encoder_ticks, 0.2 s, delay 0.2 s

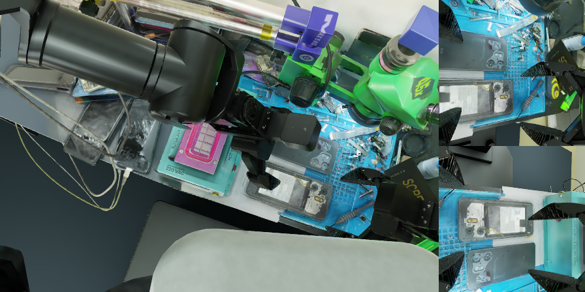R joints -2 -66 35 -129 -13 29 45, 269 -137 34, 2 60 -80, 100 -3 0, 92. L joints 95 142 66 -116 63 34 -7, 320 -30 48, -1 -56 -83, -100 2 0, 92. Camera 151 55 838, 19 6 -98, 32 -95 0
2022,1295,2452,582,1904,2377,2560,92,3126,3658,2800,724,2765,2439,1969,92

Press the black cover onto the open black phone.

2020,1303,2459,590,1913,2376,2561,92,3130,3664,2797,738,2756,2432,1959,92
